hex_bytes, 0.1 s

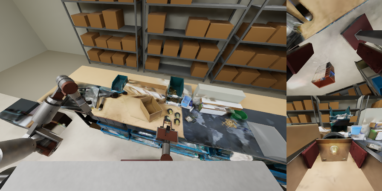R 202 730 367, 22 7 97, 98 1 -22, 51. L -410 631 400, 4 100 -1, 72 -4 -69, 84. Base. Camera 830, 0 74 67, 100 -1 0

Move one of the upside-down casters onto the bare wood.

7BE8248097E47F47EDE19800800800800800800000800800800
